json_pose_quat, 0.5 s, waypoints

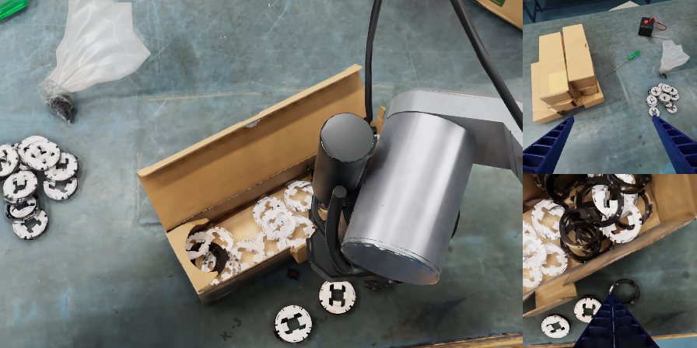R 271 -270 15, 10 0 -99, -5 -100 0, 4. L 340 324 262, 77 -21 -60, -25 -97 1, 103. Camera 103 -147 727, 38 -4 -92, -13 -99 -1
{"right": {"position": [0.271, -0.270, 0.015], "rotation": [0.001, 0.998, -0.025, 0.052], "gripper": 0.004}, "left": {"position": [0.340, 0.324, 0.262], "rotation": [0.062, 0.888, -0.112, 0.442], "gripper": 0.103}}

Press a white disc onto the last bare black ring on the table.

{"right": {"position": [0.271, -0.270, 0.013], "rotation": [0.001, 0.999, -0.025, 0.049], "gripper": 0.015}}
